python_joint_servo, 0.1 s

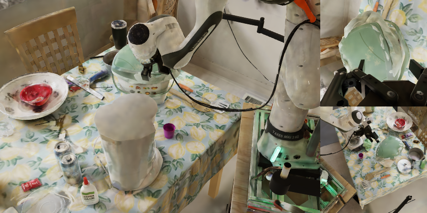R joints 10 10 -18 -131 -56 136 37, 530 -182 269, 7 -62 -78, 3 79 -62, 88. Camera 198 908 1058, 20 -72 -66, -96 -26 0
arm.servo_j([0.175, 0.173, -0.317, -2.280, -0.979, 2.379, 0.649])
arm.gripper.move(0.088)

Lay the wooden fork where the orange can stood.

arm.servo_j([0.125, 0.068, -0.355, -2.469, -0.973, 2.566, 0.741])
arm.gripper.move(0.048)
